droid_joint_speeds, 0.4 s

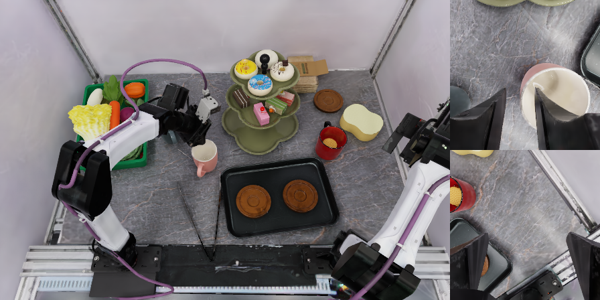R joints -37 60 70 -58 0 0, 206 -455 253, 54 -38 -75, -59 -81 -1, 92. L joints -24 99 72 -30 19 25, 360 99 116, 35 -51 -79, -82 -58 1, 31. Camera -167 -26 940, 50 5 -86, 2 -100 -5

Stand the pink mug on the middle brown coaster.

[0.00, 0.00, 0.00, 0.00, 0.00, 0.00, 0.00, 0.00, 0.02, -0.03, 0.05, 0.00, 0.00, 0.65]
